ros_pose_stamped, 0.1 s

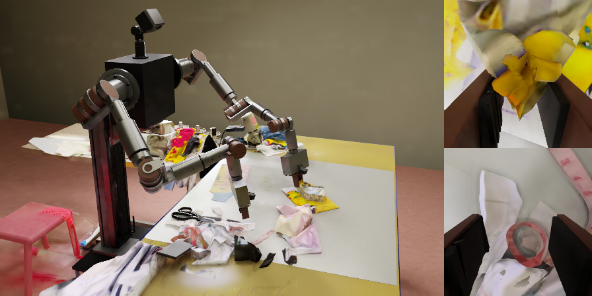R 525 -281 82, 18 10 -98, 49 -87 0, 42. L 661 128 46, 24 -11 -96, -41 -91 0, 21. Camera 941 -1679 873, -32 88 -34, 94 34 0
right_pose: {position: {x: 0.5248, y: -0.2808, z: 0.0819}, orientation: {x: -0.962, y: -0.254, z: -0.098, w: 0.024}}
right_gripper: {position: 0.0422}
left_pose: {position: {x: 0.6608, y: 0.1284, z: 0.0457}, orientation: {x: 0.969, y: -0.206, z: 0.132, w: 0.030}}
left_gripper: {position: 0.0214}

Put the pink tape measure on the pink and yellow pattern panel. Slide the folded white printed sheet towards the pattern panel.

right_pose: {position: {x: 0.5568, y: -0.3344, z: 0.0728}, orientation: {x: -0.961, y: -0.262, z: -0.089, w: 0.023}}
right_gripper: {position: 0.0407}
left_gripper: {position: 0.0000}
